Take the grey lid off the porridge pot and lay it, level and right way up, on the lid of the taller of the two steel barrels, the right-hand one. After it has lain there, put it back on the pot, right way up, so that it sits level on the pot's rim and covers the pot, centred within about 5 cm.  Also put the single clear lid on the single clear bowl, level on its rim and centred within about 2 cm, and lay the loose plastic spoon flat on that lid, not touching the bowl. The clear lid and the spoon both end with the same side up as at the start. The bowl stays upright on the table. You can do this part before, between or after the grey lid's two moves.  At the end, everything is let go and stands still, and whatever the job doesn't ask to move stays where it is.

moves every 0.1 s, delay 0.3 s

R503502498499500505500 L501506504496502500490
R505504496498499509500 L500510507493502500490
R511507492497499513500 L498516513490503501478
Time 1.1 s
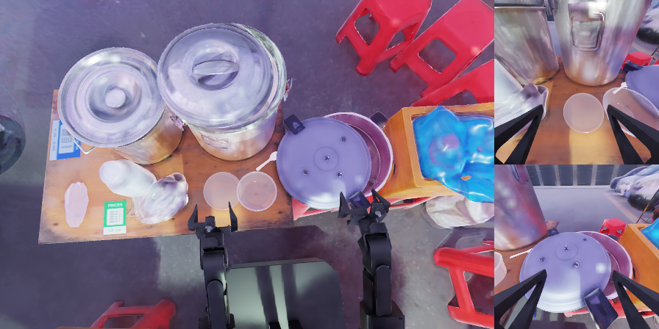C578 R586731278492534594600501508099e606744162 L471731270493534594600503507099e468744153

R513509490496498516500 L498520516487505501484
R518510490496499516500 L497523518485506501475
R519510490496499516500 L496523518485505501483
R518512490495498515500 L496523518485505502474
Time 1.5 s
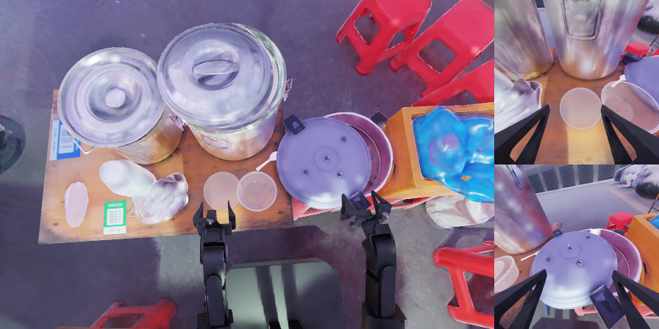C578 R588732275483534593597521510099e606744159 L473738273499548588600502500071e466743158

R518514490494498515500 L498525517485505501483
R519514491495499516500 L496525518485505501474
R518514491495499516500 L496526517485505501483
R518516490494499516500 L495525517485505502475
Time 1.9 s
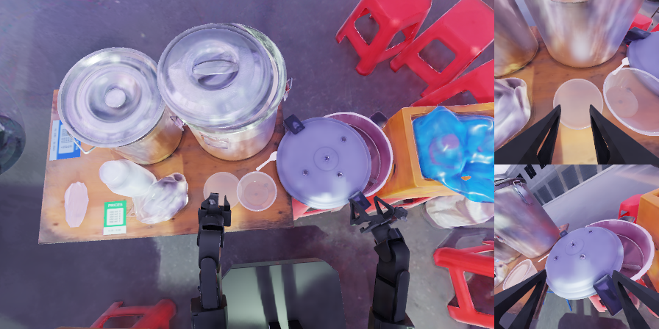C578 R594734271471531590588546512099e609743153 L474747279507566575599502490035e461740169

R518514491494499516500 L496526517484505501484
R517516491494498516500 L495516511490502501500
R516516492495498516500 L493507505497499501500
R517519492494499516493 L494504499
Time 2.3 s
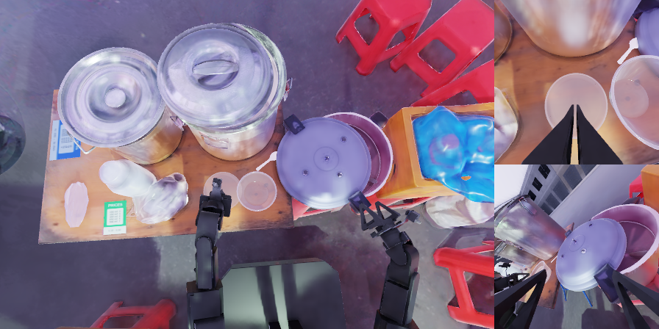C578 R599737267461527588573568511099e610742150 L476756285513580558598499479000e458737179

R515520493494499516493 L495504498
R513522494495499516494 L495503498
R512523494495498517500 L495503498
R511527494494498517495 L496503498
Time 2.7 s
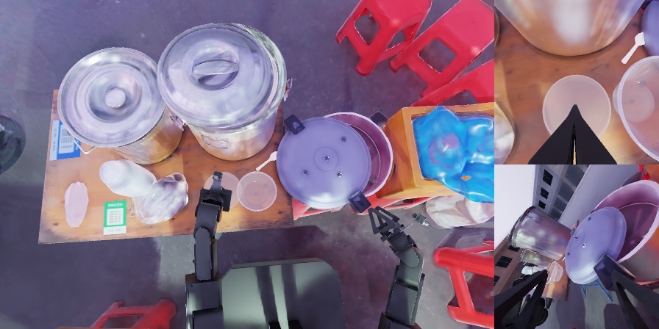C578 R603742264452520585553585510092e611742147 L475757287513581557598499479000e457736184

R511528496494499517500 L497503499
R508528498494499516494 L499501500
R505525500495499513495
R503519503497499512500
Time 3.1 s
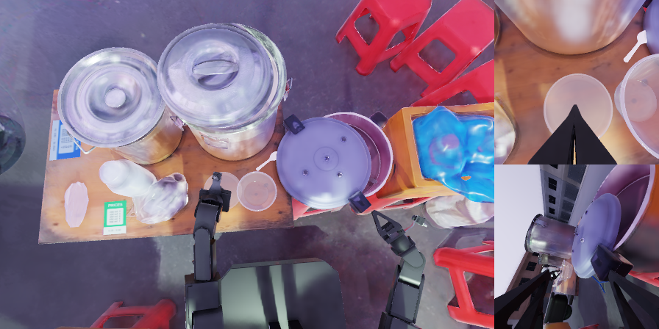C578 R606750262445511583529596507087e611742147 L475758286512582556598499479000e457736183

R502514503498500510493
R502513503498500508493
R501510502498499507500
R500509503498500506500
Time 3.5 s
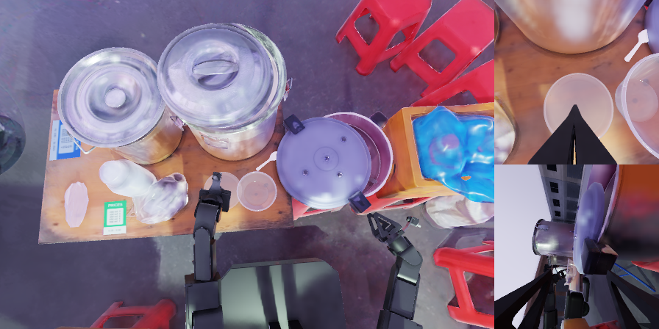C578 R607757261442506581515599503080e611742149 L474758286512582556598500480000e457736183

R500507503499500506500
R500507502499500506500
R500508502499500506500
R499504502500500504500
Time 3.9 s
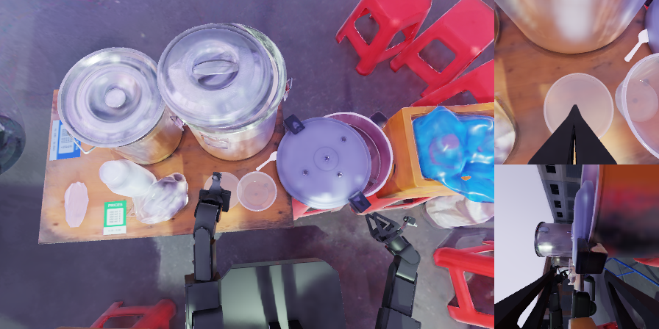C578 R607761261441503580506600500075e611742150 L474758286512582556598500480000e457736183

R499502503 Le496498500
R499499503 Le496498500
R499499503
R499500502
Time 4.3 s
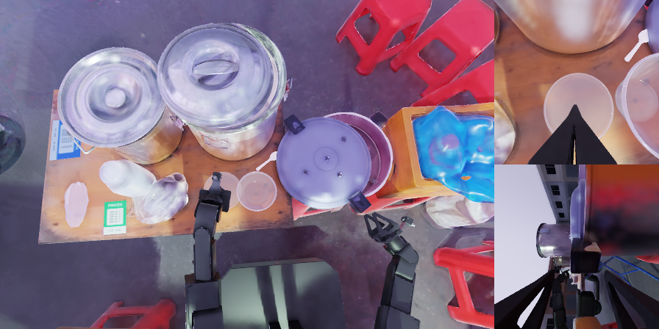C578 R607763261440502580502600499075e611742151 L474758286512582556598500480000e457736183

R499500501
R499500501
hold
hold
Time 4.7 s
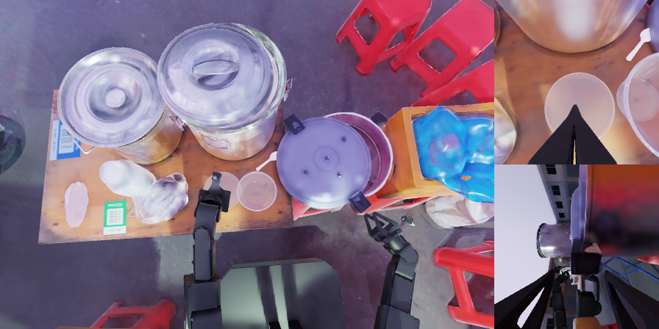C578 R607763262441501580502600500075e611742152 L474758286512582556598500480000e456735183

hold
hold
hold
R493500507
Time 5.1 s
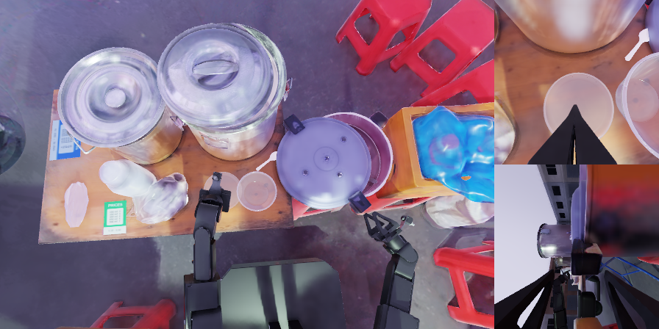C578 R607763262441501580501600500075e610743153 L474758286512582556598500480000e456735183

R487500514
R487499512
R487501510
R489504509
R488503511
R488501509
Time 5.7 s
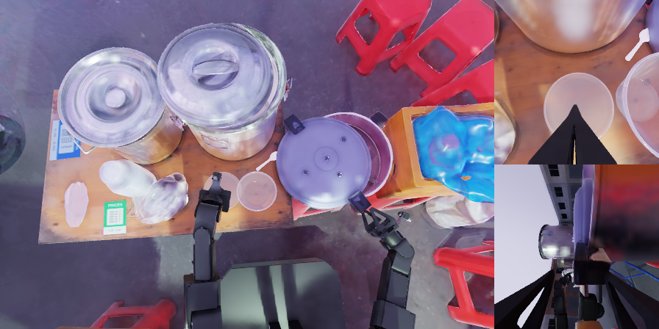C578 R604762266441499581500600501075e608743156 L474758286512582556598500480000e456735183

R490503506
R491504505
R491503506
R491502507
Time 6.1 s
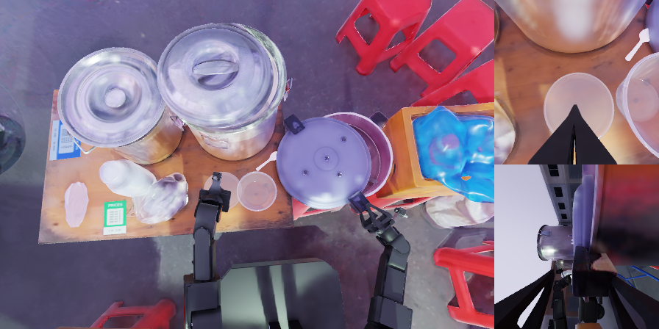C578 R602762270441499581500600501075e607744159 L474758286512582556598500480000e456735183

R491502506
R493502503
R495503500
R496503500
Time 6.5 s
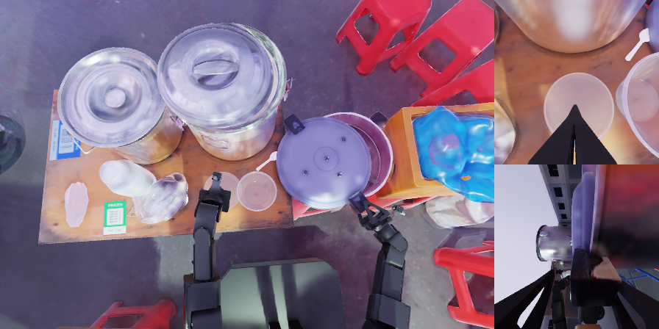C578 R600762272441499581500600501075e607744160 L474758286512582556598500480000e456735183

R496503500
R496503500
R496503499
R498501500
hold
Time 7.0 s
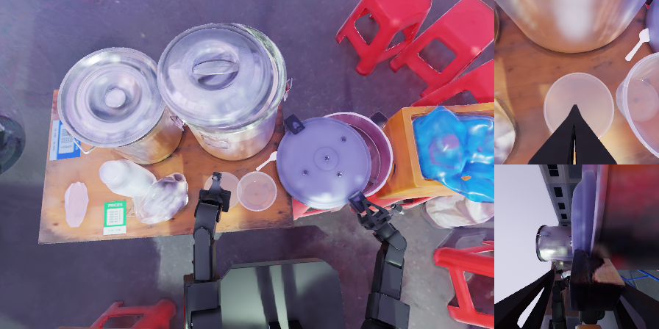C578 R599762273441499581500600501075e606744161 L474758286512582556598500480000e456735183

R500501500500501500460
R500500500500501500460
R499500499500500500460
R500500499500500500460
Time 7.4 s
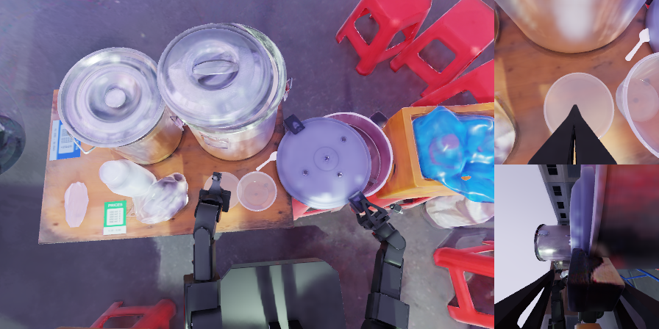C578 R599763273441500581500600500060e606744161 L474758286512582556598500480000e456735183

R501499499500500500471
R501499499500500500471
R501498500501500500471
R501498500
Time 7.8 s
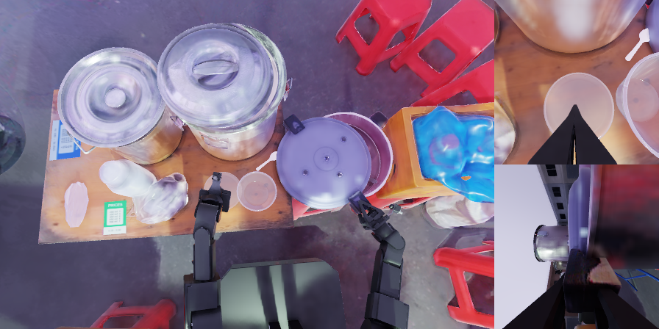C578 R599763273441501581500600499030e606744161 L474758286512582556598500480000e456735183

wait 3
R504499496
R506499493
R507500491
R507499493
R508499494
R509499493
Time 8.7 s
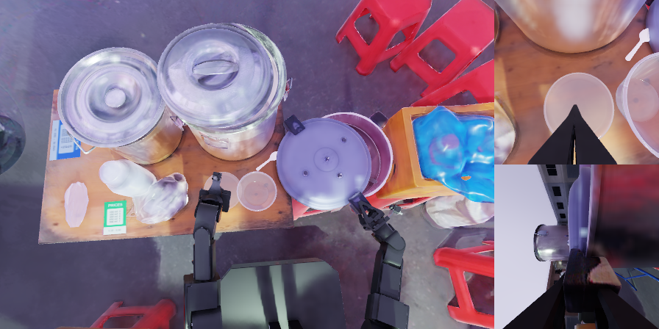C578 R599763271441500581500600500030e606744160 L474758286512582556598500480000e456735183

R510499491
R511499492
R511499494
R510499497
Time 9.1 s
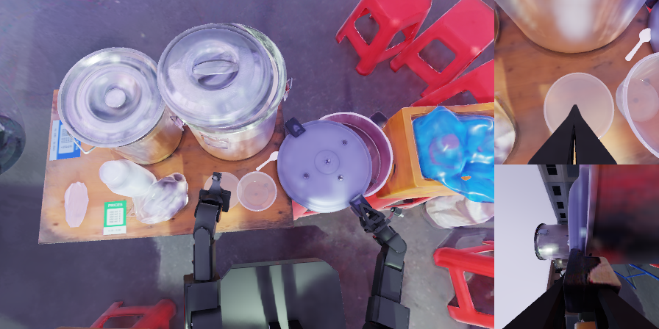C578 R599763269440500580500600500030e606744158 L474758286512582556598500480000e456735183

R509499498
R509499498500501500529
R509499498500501500529
R508500499500501499525
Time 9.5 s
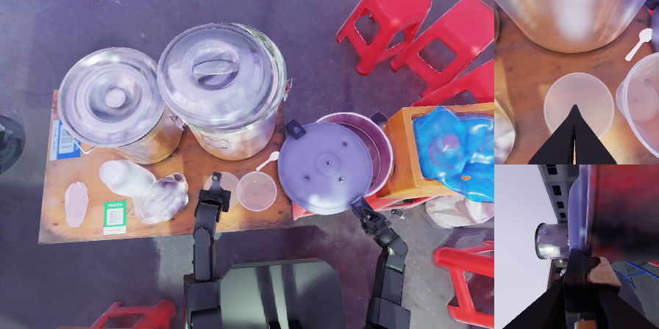C578 R600763268440500580500600500030e606744157 L474758286512582556598500480000e456735183

R503501500499500499506
R500502500
hold
hold
